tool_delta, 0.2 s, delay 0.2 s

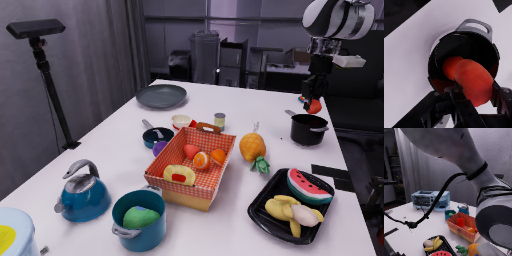R 406 375 800, -9 98 -17, -81 -17 -57, 36. Camera 511, 0 50 87, 100 0 0

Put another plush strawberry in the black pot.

R495497503501500500464
